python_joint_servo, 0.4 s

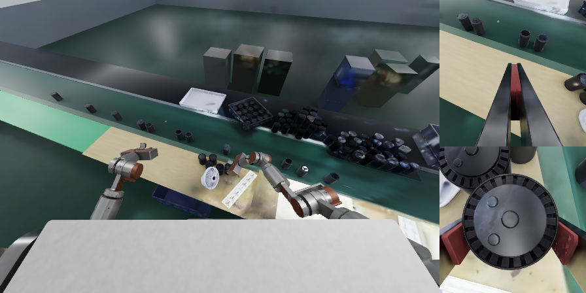R joints 131 -97 -106 -25 33 50 -61, 545 -68 69, 23 41 -88, 87 -49 0, 61. L joints -84 -88 105 -114 12 62 -18, 556 421 294, 74 1 -68, 3 -100 2, 0. Torso joints 272. Base. Camera 62 2 1005, 59 0 -81, 0 -100 0
right.servo_j([2.293, -1.688, -1.846, -0.432, 0.569, 0.864, -1.069])
right.gripper.move(0.061)
left.servo_j([-1.467, -1.542, 1.826, -1.993, 0.218, 1.086, -0.317])
left.gripper.move(0.000)
torso.move(0.272)
base.move(0.000, 0.000, 0.000)

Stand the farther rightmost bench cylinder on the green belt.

right.servo_j([2.234, -1.639, -1.875, -0.658, 0.548, 1.009, -0.978])
right.gripper.move(0.020)
